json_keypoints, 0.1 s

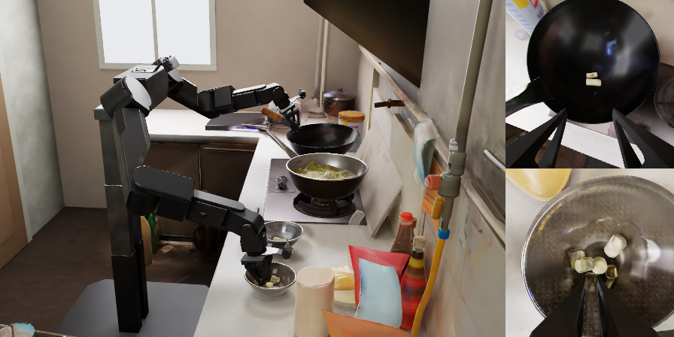R 457 -461 13, 18 -3 -98, -22 -98 -1, 16. L 517 500 226, 51 18 -84, 32 -95 -1, 68. Camera 567 -1764 830, -10 93 -34, 99 11 0
{"right": {"points": [434.7, -457.2, 130.6, 460.5, -443.4, 12.8, 452.6, -478.2, 12.4]}, "left": {"points": [455.7, 478.3, 327.6, 530.7, 458.1, 226.1, 502.7, 541.2, 226.8]}}

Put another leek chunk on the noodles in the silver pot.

{"right": {"points": [433.8, -457.1, 129.7, 457.9, -448.0, 11.6, 451.8, -475.6, 11.6]}, "left": {"points": [455.7, 478.3, 327.6, 530.9, 457.5, 226.2, 502.6, 541.8, 226.9]}}
